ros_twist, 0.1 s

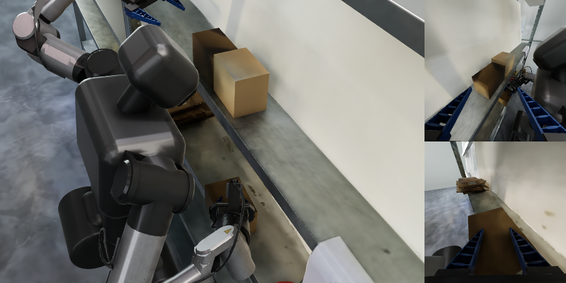R 251 -56 95, 38 85 -36, 91 -41 0, 57. L 192 253 549, 51 -82 -26, -85 -53 0, 100. Camera -175 -914 1163, 29 69 -66, 92 -39 0

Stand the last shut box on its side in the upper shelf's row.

right_twist: {linear: {x: -0.030, y: -0.037, z: 0.058}, angular: {x: -0.03, y: -0.54, z: 0.23}}
right_gripper: {position: 0.097}
left_twist: {linear: {x: 0.000, y: 0.000, z: 0.000}, angular: {x: 0.00, y: 0.00, z: 0.00}}
left_gripper: {position: 0.101}
